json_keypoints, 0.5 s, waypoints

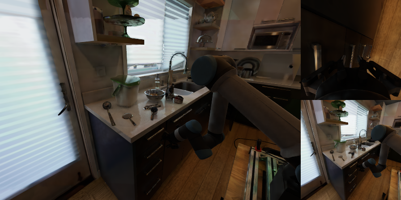R 600 18 -154, 62 -1 -78, -77 -14 -62, 44. Camera 238 585 432, 62 -69 -37, -74 -67 2
{"arm": {"points": [525.0, 19.4, -60.3, 624.4, 23.0, -134.5, 575.2, 13.9, -173.6]}}

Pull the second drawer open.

{"arm": {"points": [514.2, 63.4, -99.0, 615.3, 62.4, -171.0, 566.4, 62.9, -211.6]}}
